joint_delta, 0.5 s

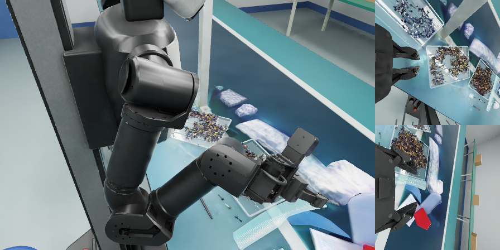R joints 20 -8 -27 -154 19 71 60, 372 -335 225, 77 21 -60, 27 -96 1, 92. L joints -22 120 -95 -122 43 -16 -8, 135 427 97, 30 -35 -89, -76 -64 0, 19. Camera -92 -696 812, 25 75 -61, 95 -32 0

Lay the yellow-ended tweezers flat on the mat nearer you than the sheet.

L522371357814549255476501
